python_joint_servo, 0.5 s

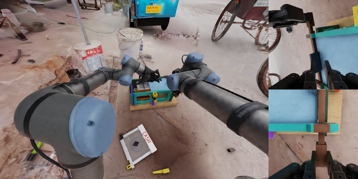R joints -73 -99 -101 -69 91 6, 555 -273 184, 1 0 -100, 18 -98 0, 19. L joints -99 -118 -86 -50 38 165, 639 -144 249, 4 -81 -59, 6 59 -80, 17. Camera 94 4 750, 66 6 -75, 6 -100 -3
right.servo_j([-1.271, -1.736, -1.755, -1.208, 1.580, 0.105])
right.gripper.move(0.019)
left.servo_j([-1.727, -2.066, -1.502, -0.867, 0.660, 2.872])
left.gripper.move(0.017)

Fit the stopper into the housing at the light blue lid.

right.servo_j([-1.272, -1.755, -1.733, -1.209, 1.578, 0.105])
right.gripper.move(0.000)
